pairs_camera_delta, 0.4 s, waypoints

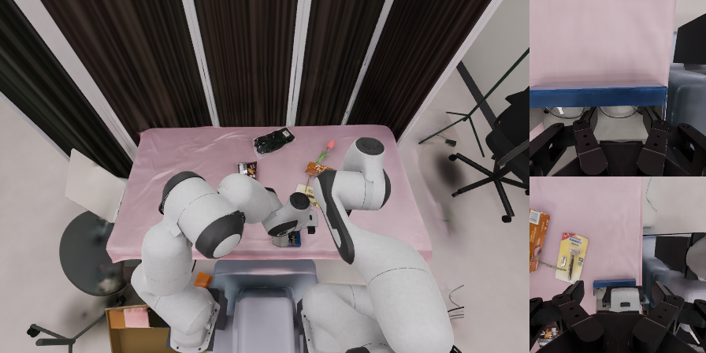R 259 94 939, 0 52 86, -5 85 -52, 85. L 115 252 1175, -1 52 85, -1 85 -52, 58. Camera 1162, 0 -52 -86

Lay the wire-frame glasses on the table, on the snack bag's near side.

R: position x=+0 y=+0 z=+0 | L: position x=+5 y=+0 z=+2 rotation rx=+0.4 ry=+0.1 rz=-0.1 grip=-40
